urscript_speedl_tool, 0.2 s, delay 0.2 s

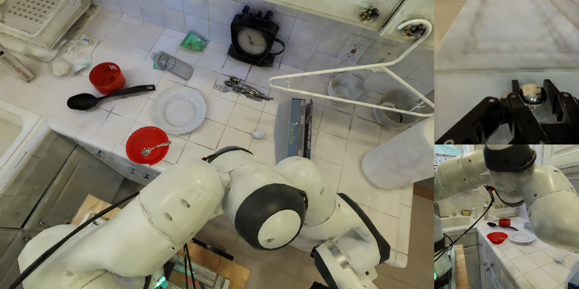R 390 952 -34, 12 94 31, -93 -1 37, 32. Camera 811, 0 93 38, 100 0 0

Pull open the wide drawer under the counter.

speedl(in_tool([0.127, 0.000, -0.028, -0.02, 0.20, 0.00]), a=5)
rq_move(254)
